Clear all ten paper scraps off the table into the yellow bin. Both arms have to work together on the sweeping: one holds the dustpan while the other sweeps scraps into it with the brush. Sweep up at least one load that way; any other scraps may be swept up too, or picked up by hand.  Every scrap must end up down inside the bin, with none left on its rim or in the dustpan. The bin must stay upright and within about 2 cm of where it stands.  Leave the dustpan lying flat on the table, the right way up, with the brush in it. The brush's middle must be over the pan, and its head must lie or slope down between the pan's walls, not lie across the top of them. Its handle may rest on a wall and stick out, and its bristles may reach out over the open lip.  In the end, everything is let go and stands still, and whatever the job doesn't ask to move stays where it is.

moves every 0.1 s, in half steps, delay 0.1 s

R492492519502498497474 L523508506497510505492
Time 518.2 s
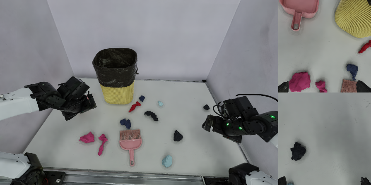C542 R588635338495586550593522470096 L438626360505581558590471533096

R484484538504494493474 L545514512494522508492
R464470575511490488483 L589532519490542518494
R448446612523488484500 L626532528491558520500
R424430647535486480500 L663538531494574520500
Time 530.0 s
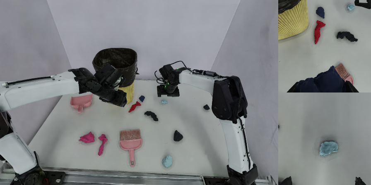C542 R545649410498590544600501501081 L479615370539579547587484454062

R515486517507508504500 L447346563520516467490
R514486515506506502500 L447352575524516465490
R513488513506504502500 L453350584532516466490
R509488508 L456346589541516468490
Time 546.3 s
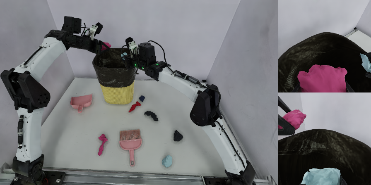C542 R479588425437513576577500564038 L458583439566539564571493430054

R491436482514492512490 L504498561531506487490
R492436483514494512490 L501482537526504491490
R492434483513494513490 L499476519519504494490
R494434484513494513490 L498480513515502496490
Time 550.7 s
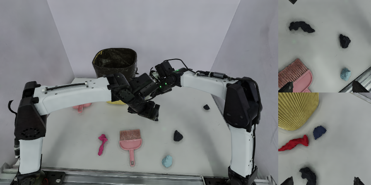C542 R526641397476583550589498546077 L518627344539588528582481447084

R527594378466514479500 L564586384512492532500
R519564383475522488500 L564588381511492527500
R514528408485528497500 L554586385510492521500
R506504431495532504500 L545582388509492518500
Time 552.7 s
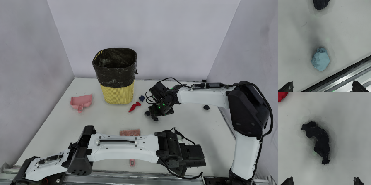C542 R529654374488592538595499532077 L537651310522591534585499448084

L501504496
L501504496
L501500496
hold
hold
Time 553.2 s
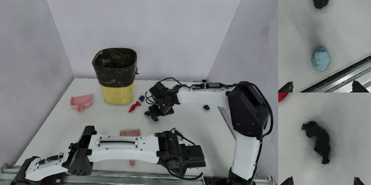C542 R529654374488592538595499532077 L537652310522591534585499448084

hold
hold
hold
L503496499
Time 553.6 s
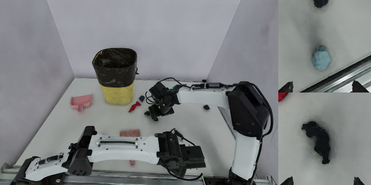C542 R529654374488592538595499532077 L536652310521592534585500448084

L503496499
L503496499
R497518508499500502508 L502506501
R493536514501500503508 L502516504
R489564527501500503505 L502534508
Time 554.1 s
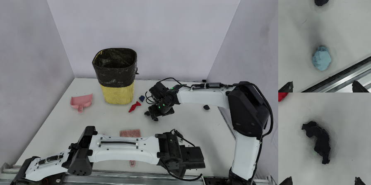C542 R529654375488592538595499532085 L535656310519592534585502448084

R486592534 L507534512498500492500
R491606535 L518528520497500486500
R493600532 L530520523497502483500
R495570528 L539508524498502482500
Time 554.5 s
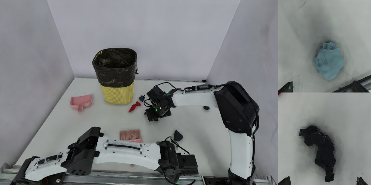C542 R526666377489592538595499532085 L533668310516593534585505447084

R498550528 L537508530498502484500
R501534523 L526512530498500489500
R505528518 L516520526
R505524513 L508522520
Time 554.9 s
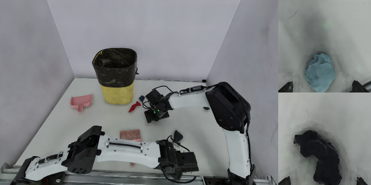C542 R525669380487591539595499532085 L538668312522591534585499448084

R508524510 L504518515
R508524510 L501518513
R509524508 L499518512
R509522508 L498518513
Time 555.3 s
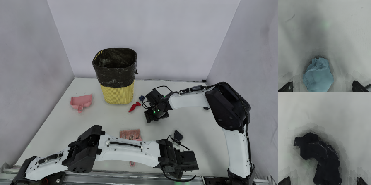C542 R525670380487591539595500532085 L538668312524591534585497448084

R507514504 L498518513
R502506501 L498516511
L499510509
hold
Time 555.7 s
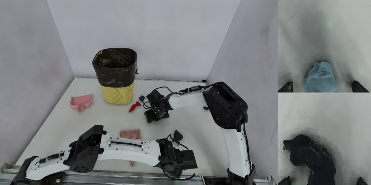C542 R526672381487591538595500532085 L538671314522592533585498448084

hold
R502502497
hold
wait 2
R499500497501500498460 L501498498500500500460
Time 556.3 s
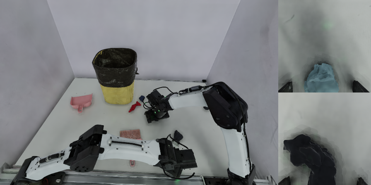C542 R526672381487591538595500532085 L538671314522592533585498447084

R499498497501500498460 L501498498500500500460
R501498498501500498460 L501496498500500500460
R501498498499500497460 L501496498502500501460
R501498498499500497460 L501496498500500500460
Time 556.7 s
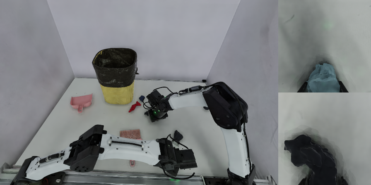C542 R526672381486591538595501532025 L538671314522592533585498447040

R501498498499500497475 L501496498500500500461
R503496499499500497475 L499486497500500500461
R504496501499500497475 L499474494500500500461
R505480496 L496446492
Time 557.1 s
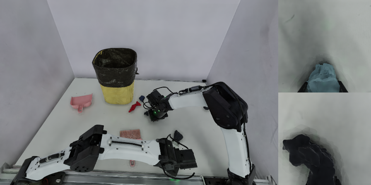C542 R526672381486591538595501532025 L538670314522592533585499447040

R504464493 L494420491
R511432495501502498490 L481388504498502499490
R514402500504502501490 L468360519496504499490
R524368526513506506490 L449338550491506496490
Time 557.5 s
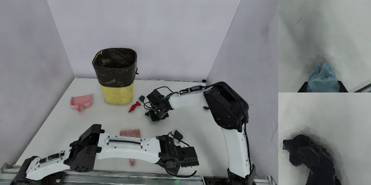C542 R529670379490593535595498532025 L536664314519593532585501447040

R528344555523510513490 L442312579488506489490
R550334590535516516490 L433308612486504481490
R573338613539522517490 L423328624486504478490
R580338617545522519490 L423358624485506475490
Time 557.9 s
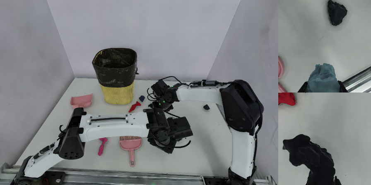C542 R535652387489589545597499526025 L528638330526593527585491448040

R574332618551518520490 L432376618487508469490
R538316604557506527490 L443378616494508459490
R507296597567498533490 L452370617499508451490
R455280576571484541490 L456354618511508442490
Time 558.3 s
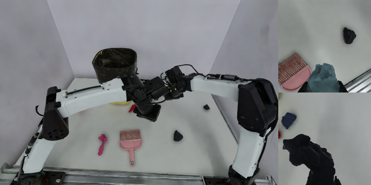C542 R546635401488579560598501518025 L515624352536590522585478451040

R420274554574474548490 L461342618518508437490
R390270527574466551490 L456340615527508439490
R376266505573462552490 L452336613536508440490
R370256484575460553490 L445336610545506444490
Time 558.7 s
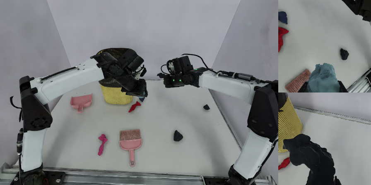C542 R537613406471558576595511528025 L506605373556577531579462451040

R377248472575462553490 L438334605550506447490
R395238477576468552490 L430332607559506453490
R410228480577474550490 L425332606564506456490
R409238499574478543490 L419348612569506467490
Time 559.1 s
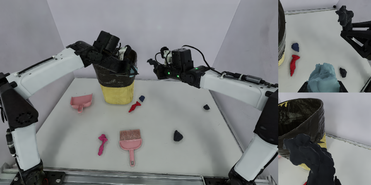C542 R520589403451531582587518545025 L493588391567557547573458446040

R406256514569482537490 L416362617570506475490
R390324541558482525490 L417390625569508487490
R375404563544484510490 L417414632568508496490
R366494573527484496490 L425450642563512504490
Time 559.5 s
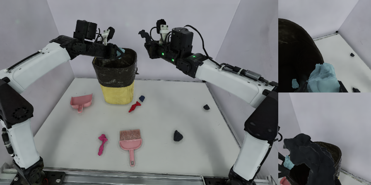C542 R506560409444501583582515556025 L476576412569539561573469439040

R362542571518482488490 L430480649556512509490
R376564554513480485490 L435504635549514514490
R389568538510480485490 L437512621545516516490
R414552519508482488490 L450502587540516513490
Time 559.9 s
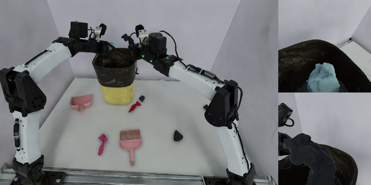C542 R487576422440505580580506560025 L463584436566535566574485435040

R431532506508482491490 L462488563538516509490
R454502493509484497490 L484470528531514504490
R473474486511488502490 L502452508527512499490
R484460484510490507490 L508442498524510497490
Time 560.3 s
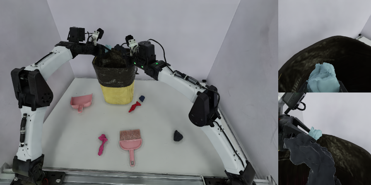C542 R480587425438511577578501563025 L457590445566535566572493431040

R485452483512490511490 L509442497522508496490
R485450483512490511490 L509446497519508496490
R484450484512490511490 L507450497518508495490
R487452487512492511490 L507454497515506496490
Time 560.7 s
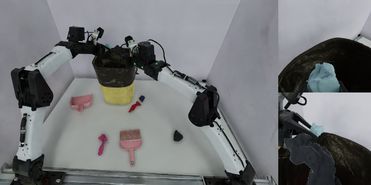C542 R479586424436511576577501564025 L458586445568531566571496430040

R491454489510494510490 L504468498509504497490
R495474494507496507490 L501484498
R499486497 L498492499
R502494501
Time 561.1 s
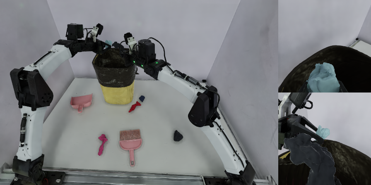C542 R478580423433505574575501567025 L459582444570527566569498428040

hold
R503504502
R503504502 L497504501
R503504502 L497504501
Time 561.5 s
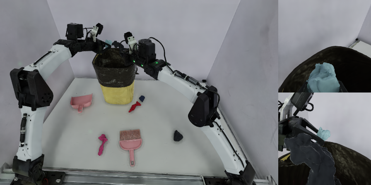C542 R477580423433504574574501567025 L459582444570527566569499428040

R503504502 L497506501
R503504502 L497506501
R503504502 L497508501
R502504501 L498506499
R502504501 L497506501
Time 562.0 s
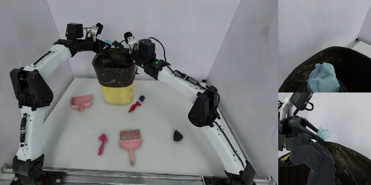C542 R477580423433504574574501567025 L459582444570527566569499428040

R502504501 L497506501
R502504501 L497504501
R502504501
R502504501
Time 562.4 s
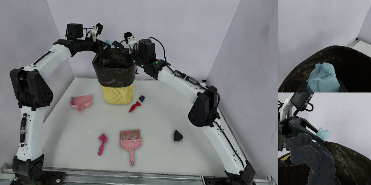C542 R477580423433504574574501567025 L458582444570527566569498428040

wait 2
R500504500498500499540 L500502500500500500540
R500504500498500499540 L500502500500500500540
R500502500498500499540 L500502500500500500540
R500500500500500500514 L500502500500500500508
R514498505502500497510 L511504491499502504500
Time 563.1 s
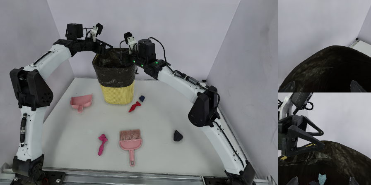C542 R478581423433505574574501567070 L458582444570527566569498428081

R527494511504500493505 L522506479497506508500
R560492514508496484500 L545510448493514517500
R597472518513494477500 L568510418490522525500
R633460501512488472500 L584500376492534536500
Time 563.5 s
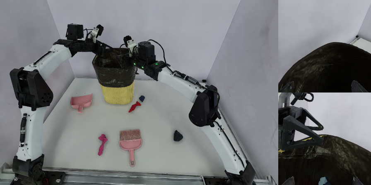C542 R481589424432513573573496568074 L460587442569534563568499427082

R646442478510482471500 L592482340498542545500
R619478443495472472500 L564460314510550553500
R581520417482464473500 L533450302519552557500
R537592424468462473500 L495468305525556563500
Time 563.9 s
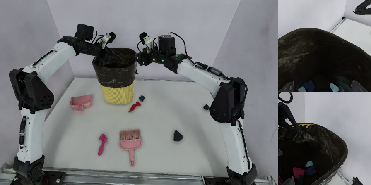C542 R503582421430521568567487573074 L473586420572551548549511414082

R513650441458464474500 L472504307525560570500
R506686473458470474500 L456558323520564577500
R512700496461476476500 L453594330516568579500
R518704520467478480500 L457622343509572579500
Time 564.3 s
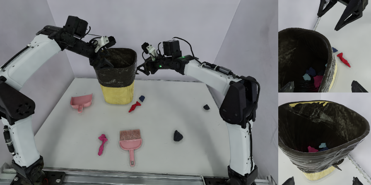C542 R504600413424540552554493584074 L467586394564568537518533407082

R523716530469480481500 L461632350504576575500
R529716529475478483500 L471638364500580568500
R532706527480478487500 L477646371495580564500
R535684519487478491500 L481650378491580556500
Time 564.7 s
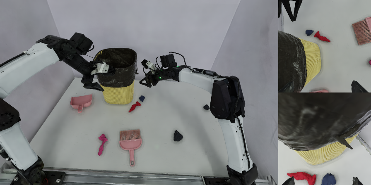C542 R509630418425553540547501588074 L463607374546587517474532409082

R535666516493478496500 L485650383487580551500
R529634510498480499500 L487648387487580544500
R523608509502482501500 L488646390485578540500
R512568503503486502500 L488640397485574533500
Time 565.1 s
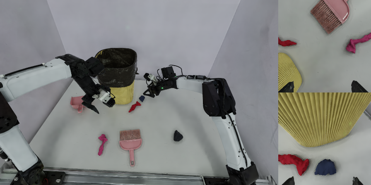C542 R514652420425558532541503591074 L461630357526596496437514424082

R504540501502488504500 L490634408484570528500
R502524497501492503500 L489612424485558521500
R502522497498494503500 L489594437486548517500
R504524498 L493556457490532510500
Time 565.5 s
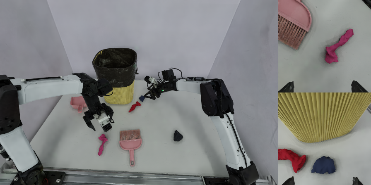C542 R514653420423557531538501593074 L459647346512598484417501445082

R504524498 L495532472494520505500
R504524498 L495518479494512505500
R506522499 L493516478494508505500
R504512498 L492514476493506507500
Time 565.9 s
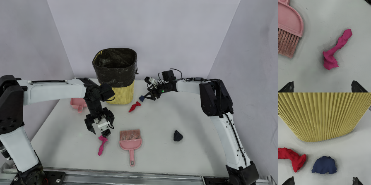C542 R514656420422556529536503593074 L460649346511598485413502450082

R501504498 L491514474490506508500
L491510477491504506500
L492508483493502507500
L491506484494502505500
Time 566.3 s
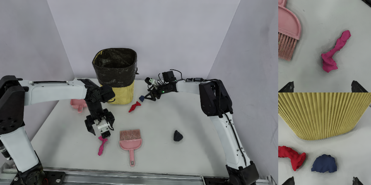C542 R515656420422556528536503593074 L459651344509598483412500452082

L493502488495500504500
L495502494
hold
hold
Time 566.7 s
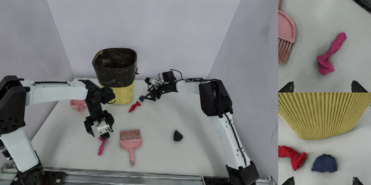C542 R515657420422556528536503593074 L459651342507598481412497452082

hold
hold
R498504503501494498500 L501520503500500500508
R496508507501486498500 L499540504500500500508
R489518512500476500500 L502570504501500498505
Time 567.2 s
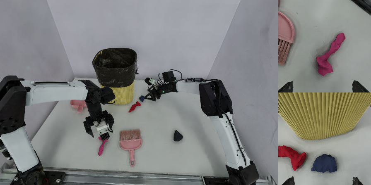C542 R514657419422556527535502594074 L458653341506598479412495452089

R487524515500470500500 L510586507
R483536510497474501500 L519584508507500493500
R482548502496478499500 L525574512510500490500
R476550493496486499500 L529552515511500488500
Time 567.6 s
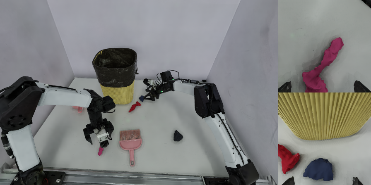C542 R512665423419556518523502597074 L455668339503597477412491453089

R470546494497490501500 L529536515511500488500
R471532493497494501500 L529518515510498490500
R471512500 L524508514508498491500
R475504498 L521506512507498493500
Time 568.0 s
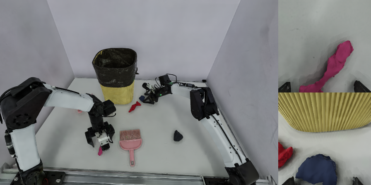C542 R511670424419556516521502598074 L457671339505597478412494453089

R477504494 L519504511506498495500
R480504491 L516504508503498495500
R481502489 L516504508503498495500
R481504489 L514504507503498495500
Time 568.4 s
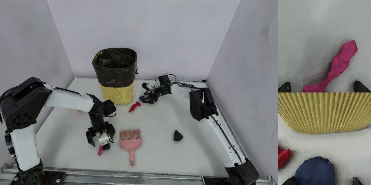C542 R510670424419556517521502598074 L457671340505598479412495453089

R482502490 L513504506
R490502493 L511504505
R498502496 L507502504
R506502499
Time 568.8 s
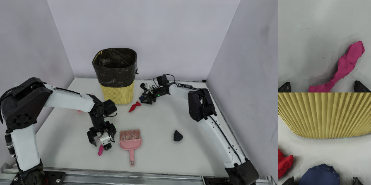C542 R507670423418555515519501598074 L459671341508598481412498453089

R506502502
R504502501
R504502501
R504504501
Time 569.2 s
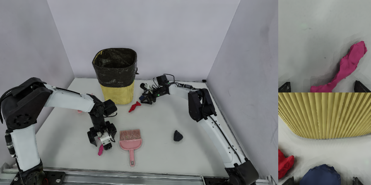C542 R507670423418556515519502598074 L459671341508598481412498453089

R504502501
R504502501
R504504501
R503504499
R501502498500500500460 L500500500500500500460
R501502498500500500460 L500500500500500500460
R501502498500500500460 L498500499502500501460
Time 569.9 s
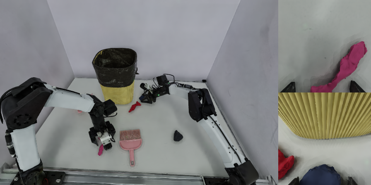C542 R507670423418556515520503598050 L459671341508598481412498452051

R501502498500500500460 L497500501502500501460
R504496498500500500460 L497500501502500501460
R508488498500500500460 L496500499502500501468
R519466496 L496500499502500501468
